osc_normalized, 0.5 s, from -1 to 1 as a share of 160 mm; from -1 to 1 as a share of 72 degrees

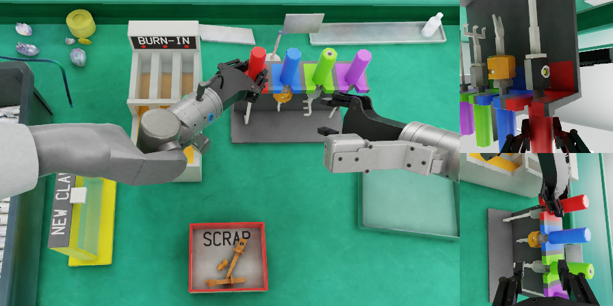R 441 -150 281, 59 54 -60, 72 -1 70, 41. L 565 -46 230, 70 -60 -37, 65 76 0, 26. Camera 155 24 838, 38 -3 -93, -2 -100 2

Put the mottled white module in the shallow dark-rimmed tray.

[0.000, 0.000, 0.000, 0.000, 0.000, 0.000, -0.16, 0.004, 0.000, 0.002, -0.001, 0.000, -0.002, -0.15]
